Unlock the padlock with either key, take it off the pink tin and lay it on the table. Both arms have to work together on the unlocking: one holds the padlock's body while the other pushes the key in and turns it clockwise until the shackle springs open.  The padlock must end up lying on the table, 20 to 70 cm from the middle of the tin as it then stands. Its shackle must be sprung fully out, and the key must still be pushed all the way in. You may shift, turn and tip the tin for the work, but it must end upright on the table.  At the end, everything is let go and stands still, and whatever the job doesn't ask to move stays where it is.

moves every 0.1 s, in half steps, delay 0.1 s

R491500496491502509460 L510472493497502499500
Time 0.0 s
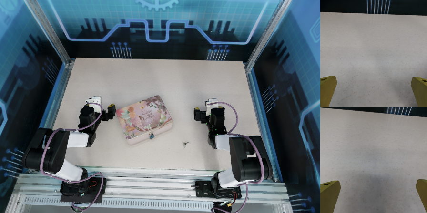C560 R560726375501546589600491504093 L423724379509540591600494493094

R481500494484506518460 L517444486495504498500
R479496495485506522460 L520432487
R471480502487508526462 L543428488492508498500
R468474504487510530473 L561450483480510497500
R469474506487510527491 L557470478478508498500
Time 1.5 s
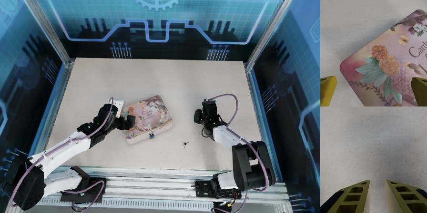C560 R550730367494576565595525480017 L456714355527570566595492469094

R471478475478518523500 L512486418483504514500
R471476477479518520500 L506486419484502513500
R471476472477520521500 L497494420485502515500
R474478469476522522500 L489500422488502516500
R477480469478520519500 L485500435492500514500
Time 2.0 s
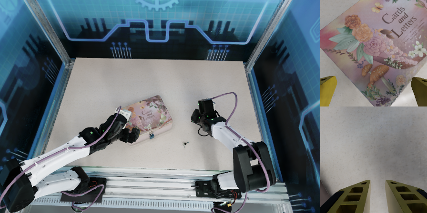C560 R546730362492584554589531466017 L461715338527579555592496461094

R476478465477522517500 L483522448493498513500
R475478459475524516500 L480548459495496512500
R479478466478520514500 L478550469497496511500
R483478459476524515500 L480530484499494507500
R482480450472528515500 L492498502504492500500
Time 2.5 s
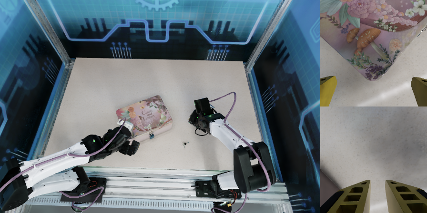C560 R542730357490590544582532453017 L459723329523584549591500458094

R481480444471530514500 L495490507508494498500
R482480446472530511500 L497490506506494499500
R487482450475528509500 L497490506506494499500
R492482464482520505500 L497490506506496499500
R494480469484516504500 L498490505506496499500
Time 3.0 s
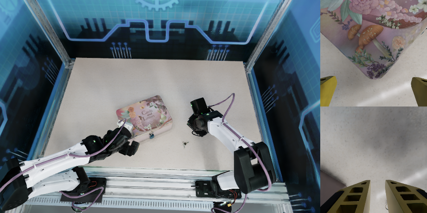C560 R540730348491595529571527434017 L458723329521584550592500460094

R492478473487514505500 L498492505
R491478475487514505500 L499494503
R492482473487514505500
R492482473486512503500
R491482471486512503500
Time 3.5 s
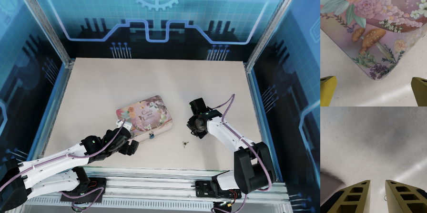C560 R540730345491597524565524427017 L458722330521583552592501461094

R492480477489510501500
R495482482492506502500
R495482487494504501500
R495482491
R495482491
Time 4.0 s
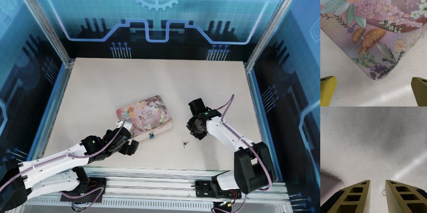C560 R539730343491597521562522425017 L458722330521583552592501461094

R496482493
R496486493
R498490492
R499494494
R501496497
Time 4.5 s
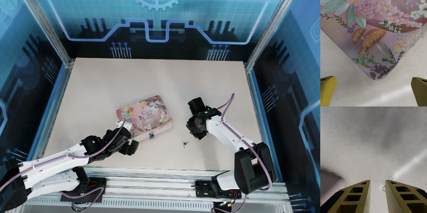C560 R538728342491598519562520424017 L458722330521583552592501461094

hold
hold
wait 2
R491506491496506497500
R483514482489514497500
R476520472484520495500
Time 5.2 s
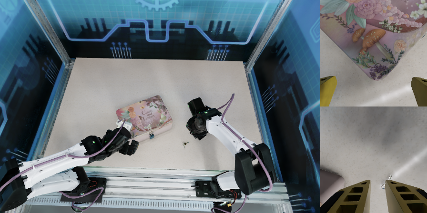C560 R537728341491598518561520423017 L458722330521583552592501461094

R480528468479526491500
R485536465476526490500
R494538467477526487500
R498532471480524488500
R503524480485518490500
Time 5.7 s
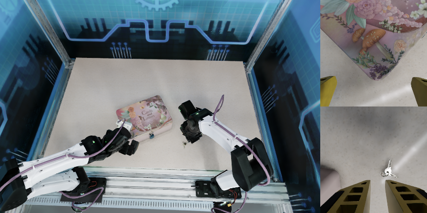C560 R531730336493599509551512415017 L458722330521583552592501461094

R504522482487514489500
R504524482487512489500
R503526480484512488500
R504528478484512488500
R504526478484512488500
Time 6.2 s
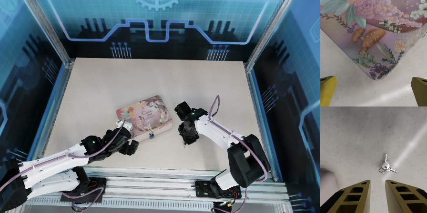C560 R529732334495600505545507411017 L458722330521583552592501461094

R505524479485508490500
R509520484488506491500
R511518487491504491500
R511518487491502491500
R511518487491502491500
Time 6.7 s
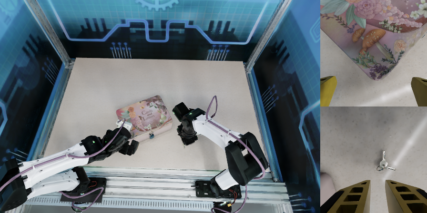C560 R528732333496600504542505409017 L458722330521583552592501461094

R511518487491502491500
R509516488492502493500
R509510491494500494500
R507506496
R505504497
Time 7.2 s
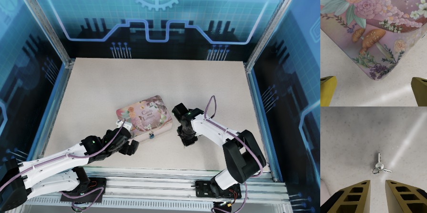C560 R529734332498600500541500409017 L458722330521583552592501461094

R504502500
hold
hold
hold
hold
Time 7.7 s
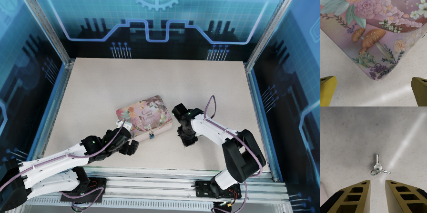C560 R529735331499600499541500409017 L458722330521583552592501461094

hold
R508510502 L506530506
R515520506 L509558513500496500500
R515520506 L507560512
R519530506 L509558520
R524536510 L516544534
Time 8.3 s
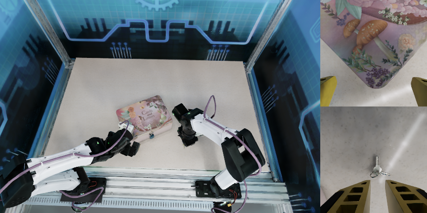C560 R530736331500600499541499409017 L459729330520583552592501461094

R524540510 L520536549
R520538512 L517530557
R513534511504496503500 L520516566502506499500
R507530510505496504500 L528504576501512497500
R507530508504496503500 L536492587503518496500
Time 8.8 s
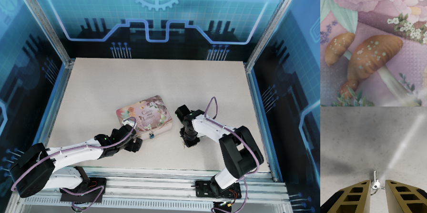C560 R533741332501600498541498409017 L461736339519584550593502462094

R506530506504496503500 L540488594504522495500
R506524506 L540488594504524495500
R506518506 L541490592504526495500
R506512506 L543492588504526495500
R506512503 L544494585504526495500
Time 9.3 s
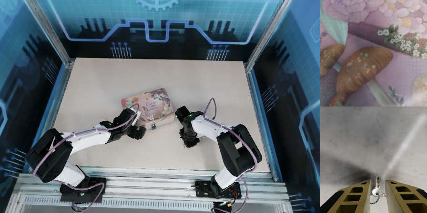C560 R533743332500600498542498409017 L465736354524584549589501454094

R506512503 L541492576503524496500
R508512502 L536490567503524496500
R507510501503500501494 L514478529501518497500
R507510501503502501494 L493468495499512498500
R508510498503502501492 L478452471497508499494
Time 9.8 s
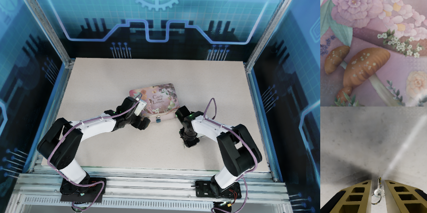C560 R533744333500600499543499410013 L471733365530583548583501445094

R510510497500502500494 L469432460497506499494
R509510495500502500495 L467448461496504500488
R509510495499502498495 L466456459490502503488
R509510495 L465464457486502508488
R509510495 L466460459486502508488
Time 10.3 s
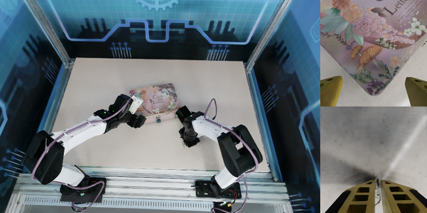C560 R533744333499600500543501410006 L468720361534580550582501443077

R509510495499500498504 L473456471491502505488
R510498493 L482468484494502501488
R512486489 L488488491492500502488
R513478486 L490500494492500502488
R514470483 L492498498494500501488
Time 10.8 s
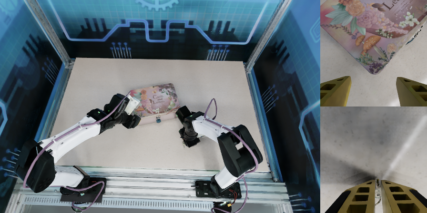C560 R533744333499600500543500410006 L465714356532582548582501442052

R511464483 L496494500496500500488
R508468486 L496494500496500500488
R507470487 L496494502496500500488
R505468488 L498498501497502499488
R503464489 L499502498498502501488
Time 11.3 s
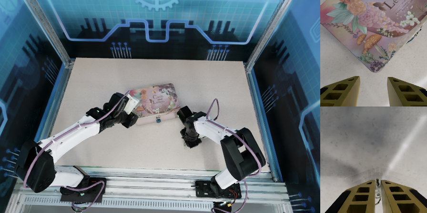C560 R535741331500600499543499410006 L464713357532582547582500443030

R504462491 L499506498498502501489
R502464495 L499504498498500501493
R499470498
R498472501
R497474504
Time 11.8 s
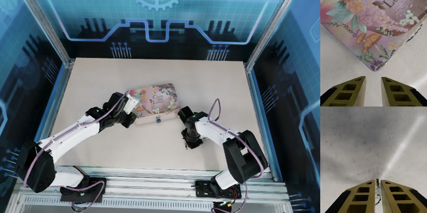C560 R535739330500600498543498410006 L464713356533583546582500442019

R496474505
R496474505
R495476507
R495482507
R496492502
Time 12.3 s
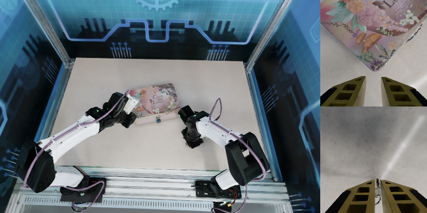C560 R535737330500600499543500410006 L464713356533583546582500442019

hold
hold
hold
hold
R486476512500494500500 L515494485511500494500
R474450523498488501500 L528488471522500486500
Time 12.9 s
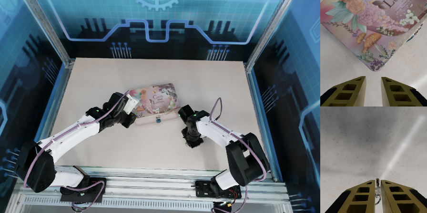C560 R535735330500600499543499410006 L464713356533583546582500442019

R472448524499488503500 L527484470525500484500
R468450517494482501500 L533470464531498478500
R470458503486480496500 L537458475539494472500
R469466501485480497500 L532462480537494475500
R463464504486478499500 L532460480538492473500
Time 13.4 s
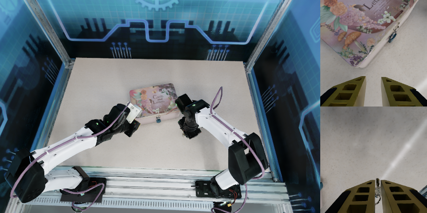C560 R528721339497600504550505413006 L471713346543573553578499438019

R461462503485476497500 L533456482541490471500
R462470502486478499500 L529458482538490473500
R455468504484474500500 L535454485538490470500
R451470502482472501500 L543450488541488466500
R453480501484474500500 L535456490536488469500
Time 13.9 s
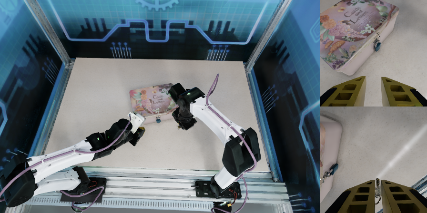C560 R522709344497600503560504420006 L479711340551558564577502437019

R447486499483470502500 L544456490538488466500
R442488497482466501500 L554452491543486461500
R429492504483462502500 L565460485544488460500
R429502500483462502500 L560460488540488460500
R447512490482468501500 L538450500536486462500
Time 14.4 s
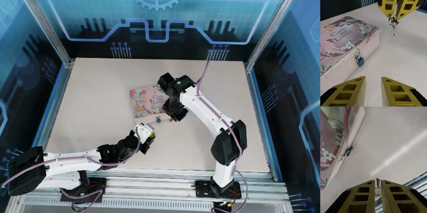C560 R510702348494600501574504433006 L492710334558538572576504436019

R467520486484478500500 L530444509531486465500
R481522485486488499500 L523450513527488470500
R486522487488492499500 L520462512522490477500
R484522491489494501500 L513464507517492482500
R482522492489494501500 L509462509514494483500
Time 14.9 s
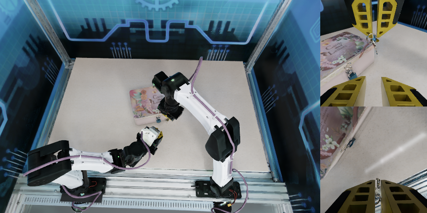C560 R509702347495600497579502439006 L498708336559524577579503439019

R482522492489496501500 L509460513512494484500
R485520494491496500500 L510466515508496486500
R488512495 L511470517508496489500
R495504498 L511472517508496489500
L511474517508496489500
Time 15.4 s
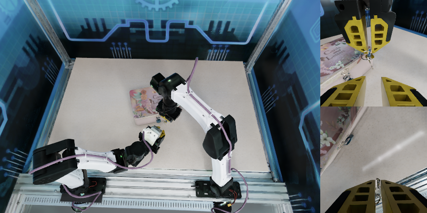C560 R506705346496600493580499441006 L500706337559520578579503439019

L508476511506498490500
L504474507506498490500
L503474505506498490500
L503474505506498490500
L503474505506498490500
L502476504506500490500
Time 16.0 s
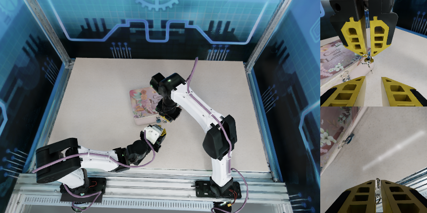C560 R506705346495600493580500441006 L501706338559519578580502440019

L502480504505500493500
L499486503504500495500
L500494500
hold
hold
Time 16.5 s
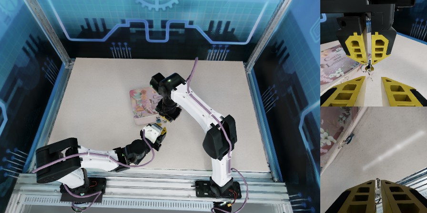C560 R506705346495600493580500441006 L502703339560515579580501440019

L497504499
L497504499
L499504498
L497504499
L498504501
L497504499
L497504499
L497504499
L498504505498498501508
L499504510498498501508
L499504514496498502505
L501504515
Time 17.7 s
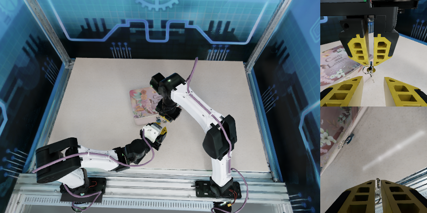C560 R506705346495600493580499441006 L501703340558515580581501441026

L506504515
L515504515
L519506515
L521508514
L518506508
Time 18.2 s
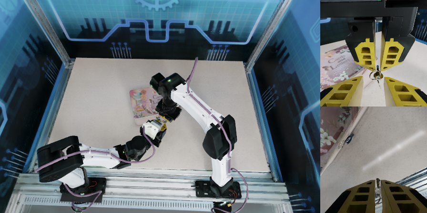C560 R506705346495600493580499441006 L501703344557515581582501442026

L518502508
L519502510
L516504509
L515506506
L510504501
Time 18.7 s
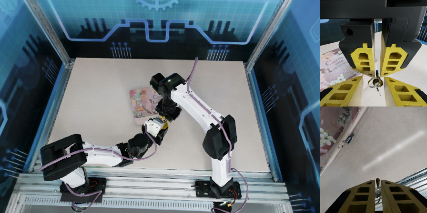C560 R506705346495600493580499441006 L503703345557515580581500442026

L510502501
L510502501
L509502500499502503491
L509502500499502503491
L506502499498500501485
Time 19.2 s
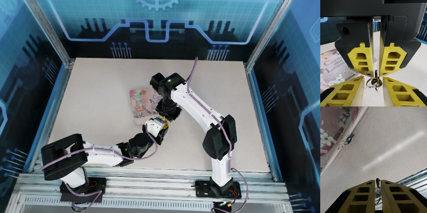C560 R507705346496600493580499441006 L504704345559516579580500440019

L503502501500500500487
L501502502500498500488
L500502500500498500492
R496500497 L500502500500500500492
R496500497 L500500500500500500492
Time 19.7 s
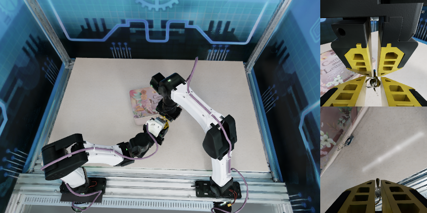C560 R507705347497600494580499440006 L504704345559516579580501441018

R496498497
R496500497
R496500497
R496500497
R496498497
R496498497
R496498497
R496498497
R496500497
R496498497
R496500497
R496500497
R496500497 L500500500500500500514
R496500497 L500500500500500500511
L500500500500500500507
R503500496 L500496500
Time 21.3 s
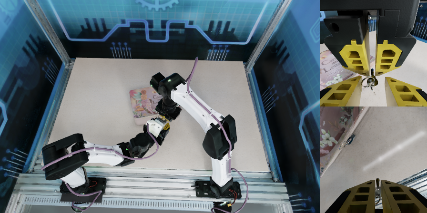C560 R506705346494600493580500440006 L504705345558517579580501440028

R507500501 L500492500
R509500504504500495500 L500490500
R509500504504500495500 L503490496
R509500504504500495500 L506490494
R509500504504500495500 L506490490
R509500504504500495500 L501490490
R506500503 L501490488
R506500503 L500490484
R506500503 L500490479
R506500506 L499490478
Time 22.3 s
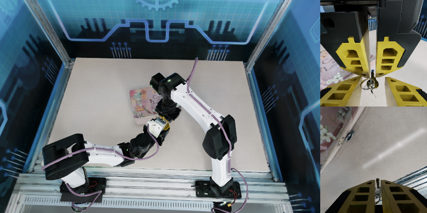C560 R506705345494599491580499441006 L504705345558518580581502441028

R504500507 L499490482
R503500505 L497490486
R500500504 L490490494
R498498505 L485490501
R497496504 L485490501
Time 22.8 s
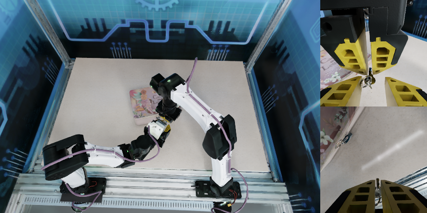C560 R507705346496600492581498441006 L505705343558518579580502440028

R497496504 L486490503
R499496503 L489490506
R498496501 L491490512
R500496500 L494490515
R500496500 L498490508
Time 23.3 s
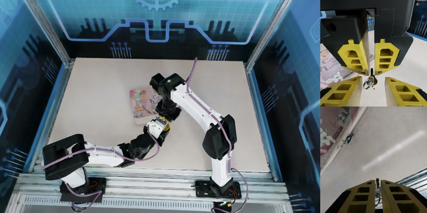C560 R506705346495600493581499441006 L504705345557518580581502442028

R500496500 L501490502
L501490502
L501490502
L501490502
L500490500
L500490500
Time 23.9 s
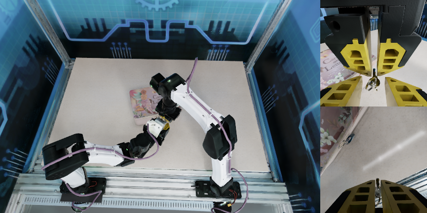C560 R506705346495600493581500441006 L504705345558518580581502441028

L500490500
L500492500
L500492500
L500492500
L500492500
L500492500
L500488500501500497492
L500486500501500497492
L498486501501498497495
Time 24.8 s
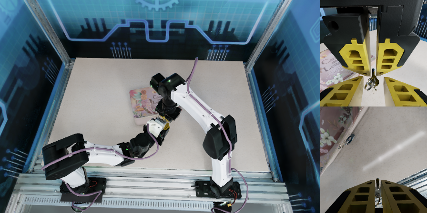C560 R506705346495600494581500441006 L504705345558518579580502441023

L498486501
L498486501
L498486501
L498486501501498497491
L500488500501500497491
L500494500502500499488
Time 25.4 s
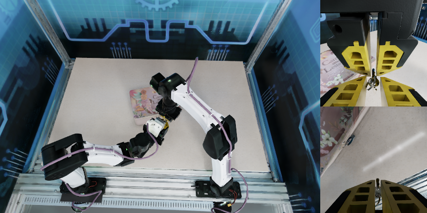C560 R506705347496600494580500441006 L504704345559517579580501440015

R500502496 L500498500500500500489
R500502496 L500498500500500500490
R500502496 L500498500500500500495
R500502496 L500498500500500500495
R501502497 L500498500500500500495
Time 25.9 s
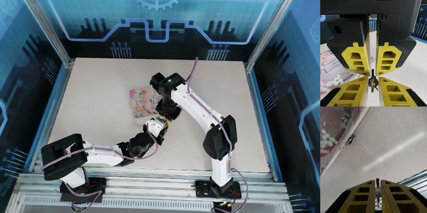C560 R506705347495600494580500441006 L504704345559517579580501440013

R501502497
R501502497
R501502497
R501502497
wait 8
R501502497499500498529
R501502497499500498529
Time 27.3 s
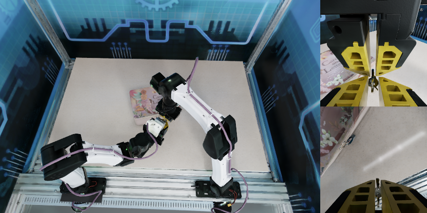C560 R507704346495600494580500440011 L504704345559517579580501440013

R497502499500500500517
R497502504 L500508500
R497502504 L498508501
R497502504 L498508501
R497502504 L500508500
R497502504 L500506500
R502500508 L482506487
R506496515 L467506472497500504490
R510492519 L438508470494498506490
R513488525 L416520471490498510490
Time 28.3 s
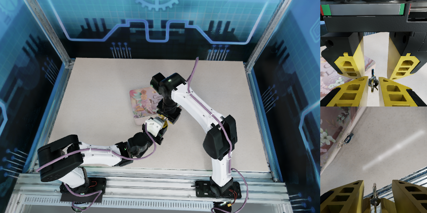C560 R507704346495600492580499440033 L501698344559513579580498440013

R514486526 L402544483482496521490
R517488532 L401564490477498529490
R524496528 L409578499474496532490
R509512534510490493500 L414588492471500534490
R495524537519482492500 L415594487468504533490
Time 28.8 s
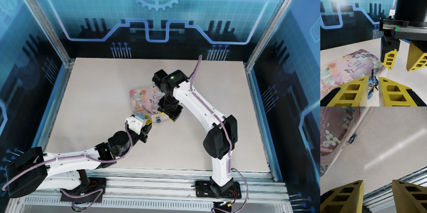C560 R507702347493599493580501440033 L484692344555515582583497444013

R488530541524480494500 L419594485468506533490
R480538547530476493500 L418592483467506532490
R473538551536472494500 L419594480464508533490
R472528554538474495500 L423596480464508533490
R472524558542474498500 L422598478464510533490
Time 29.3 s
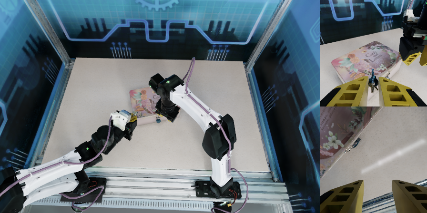C560 R505709350496600499586503449033 L469692346552523582585497447013

R470518562545472498500 L423600476462512534490
R473510560545474498500 L429596475464512533490
R469500560548474501500 L432590471463514529490
R469492560551474502500 L432582471462516527490
R470486557548476501500 L437572473465514524490
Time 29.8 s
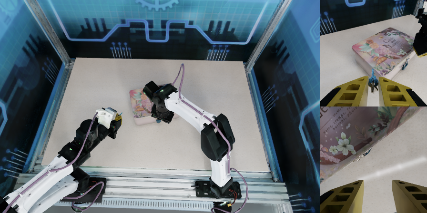C560 R500718354498599514593507464033 L449698348545538581587500451013

R467480557553474501500 L471558468471516518490
R463476554557472501500 L502548467476520511490
R461470551562472501500 L513542470480518509490
R458462552564472501500 L512536475483514507490
R457456555567472502500 L509532479485510506490
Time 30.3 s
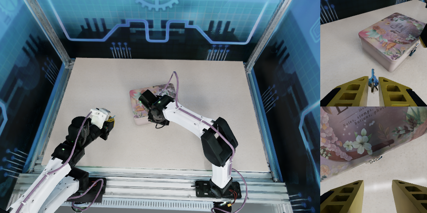C560 R496721354496594533598510483033 L444702347546545576585501448013

R459454554569474501500 L507532480485508506490
R464452547571476500500 L505528484487506505490
R466446541572478502500 L501520490490504503490
R472442533573480504500 L502512495494502501490
R475436529574484506500 L501504497
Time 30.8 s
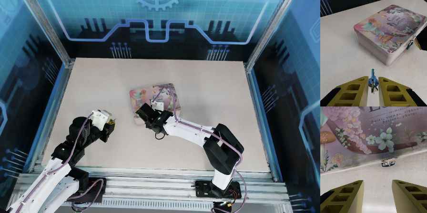C560 R492723354491584553600509503033 L445705345547550572584500445013

R481436524575486507500
R484436520575488509500
R499448510576492511500
R508454502577496513500
R519462497577500515500
